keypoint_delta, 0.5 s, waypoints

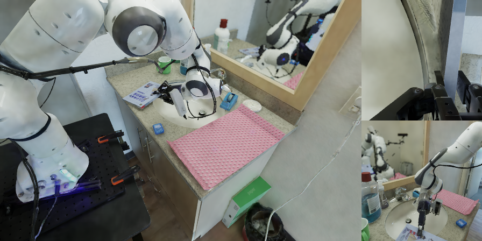R -124 581 787, -87 36 33, -34 -93 12, 22. Camera 597, 0 70 71, 100 0 0

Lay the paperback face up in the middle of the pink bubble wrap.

R498478498495484502509524497
